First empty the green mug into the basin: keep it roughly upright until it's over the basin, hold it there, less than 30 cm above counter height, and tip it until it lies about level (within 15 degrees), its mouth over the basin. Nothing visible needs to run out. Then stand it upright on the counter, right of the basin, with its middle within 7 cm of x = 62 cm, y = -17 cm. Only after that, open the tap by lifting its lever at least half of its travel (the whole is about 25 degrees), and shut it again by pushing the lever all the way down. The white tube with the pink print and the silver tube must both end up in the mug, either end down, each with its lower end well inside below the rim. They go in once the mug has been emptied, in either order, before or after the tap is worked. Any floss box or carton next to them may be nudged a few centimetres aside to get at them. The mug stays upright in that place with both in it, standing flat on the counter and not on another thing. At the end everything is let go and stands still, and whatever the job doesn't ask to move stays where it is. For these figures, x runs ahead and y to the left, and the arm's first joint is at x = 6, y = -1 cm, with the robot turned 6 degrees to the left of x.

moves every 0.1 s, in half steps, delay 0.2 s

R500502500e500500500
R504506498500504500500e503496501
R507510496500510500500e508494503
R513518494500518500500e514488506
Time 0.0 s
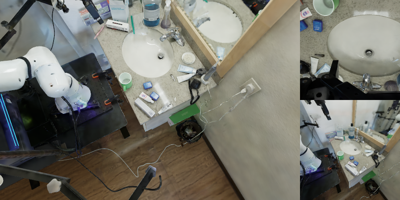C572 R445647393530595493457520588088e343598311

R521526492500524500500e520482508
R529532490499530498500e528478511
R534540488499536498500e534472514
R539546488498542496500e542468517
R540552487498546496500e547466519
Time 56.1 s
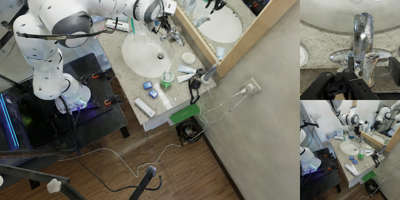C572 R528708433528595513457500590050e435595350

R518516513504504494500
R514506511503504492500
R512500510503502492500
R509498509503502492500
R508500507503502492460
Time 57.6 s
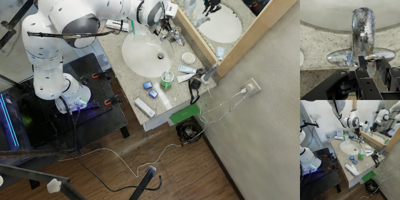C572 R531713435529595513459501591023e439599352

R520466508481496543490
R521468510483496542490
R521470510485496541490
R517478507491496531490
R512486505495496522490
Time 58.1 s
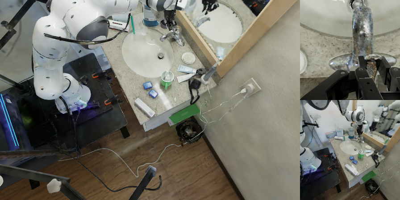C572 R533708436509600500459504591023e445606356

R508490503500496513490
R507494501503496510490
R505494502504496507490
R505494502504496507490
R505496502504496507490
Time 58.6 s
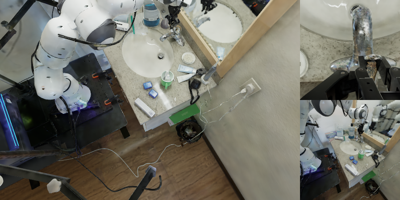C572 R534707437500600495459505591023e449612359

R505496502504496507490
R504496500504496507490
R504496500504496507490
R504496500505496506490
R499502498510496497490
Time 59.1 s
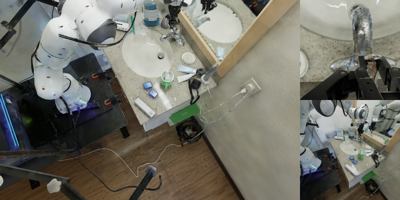C572 R534707437500600495459505591023e449611359

R496508496514496488490
R490516494520496477490
R484524490523496466490
R478534487527496460490
R474542484528496457490
R474544484525496461490
R478544487522496464490
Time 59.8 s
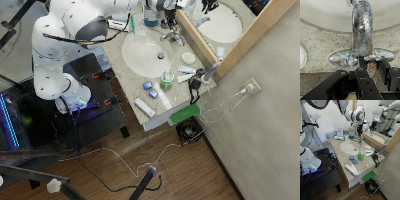C572 R534708436516599504459503591023e443604355

R481538489518496473490
R487530491514498479490
R493518495510498488490
R493514495505498493490
R493514495
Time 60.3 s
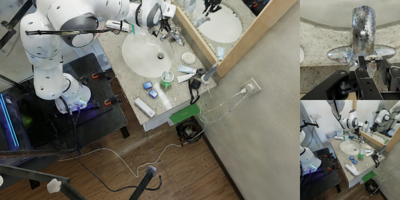C572 R531713435536592516459500591023e438598352

R493514495
R493514495501498502519
R493516495499498503519
R493516495499498503519
R493512495501498502511
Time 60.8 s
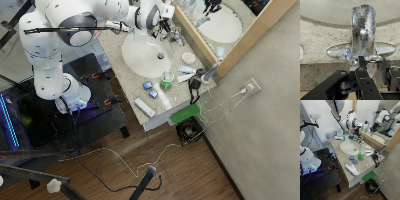C572 R531713435538591517459500591027e437598352

R492484493497498504540
R488458490496498506540
R480430487494498510540
R470408479491500513533
R455396473490500512524
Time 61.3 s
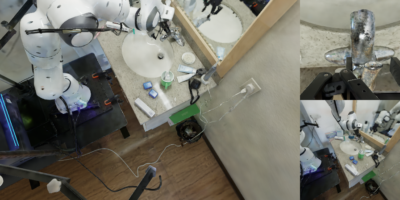C572 R530714435536591518458498591059e437598352

R444394468491500509515
R432402462492500506505
R421412454492498506500
R434440457491498504500
R450462462491498504500
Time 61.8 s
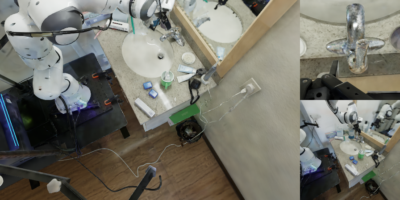C572 R525698434533593517459497591088e428591349

R463482469493500504500
R472494476494500505500
R479498481496500504500
R481496485496500504500
R485492487
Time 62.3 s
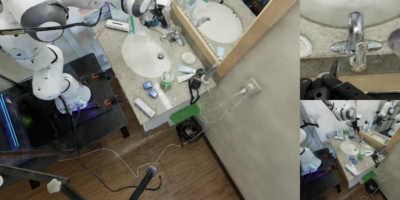C572 R520692431533593516459499591088e420587347

R488490490
R493492495
R496496497
hold
hold
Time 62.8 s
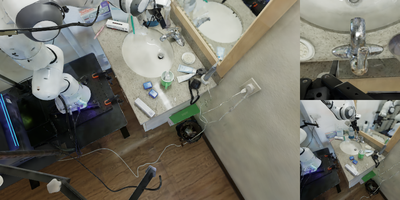C572 R518691429531594514458500591088e418586347

R503504501
R504502503
R504502503
R504502503
R504502503
R504502503
R504502503
R504502504
R504502503
R504502504
R504502504
R504502504
R504500504
R504498504
R504498504
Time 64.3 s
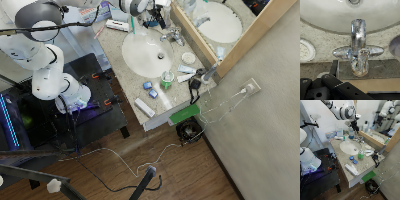C572 R518692429531594514459500591088e417586347

R504498503
hold
hold
hold
hold
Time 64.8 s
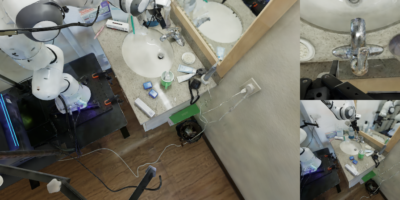C572 R518692429531594514459500591088e418586347

hold
hold
hold
hold
hold
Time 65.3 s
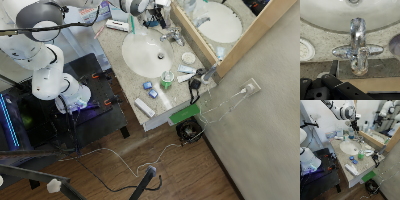C572 R518692429531594514459500591088e418586347

hold
hold
hold
hold
hold
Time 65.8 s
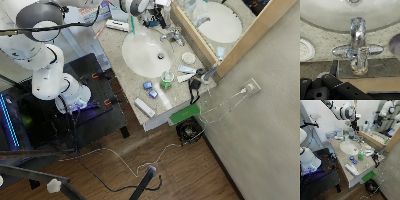C572 R518692429531594514459500591088e418586347

done
